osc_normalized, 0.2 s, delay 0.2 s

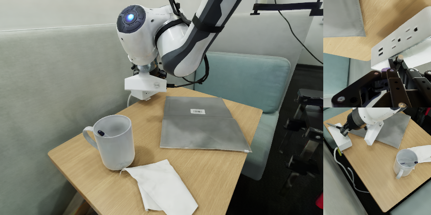R 707 -29 98, 28 -64 -71, 91 41 0, 11. Camera 350 491 353, 44 -73 -52, -86 -51 0

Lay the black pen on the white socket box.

[0.002, -0.001, -0.001, 0.000, 0.000, 0.000, 1.00]
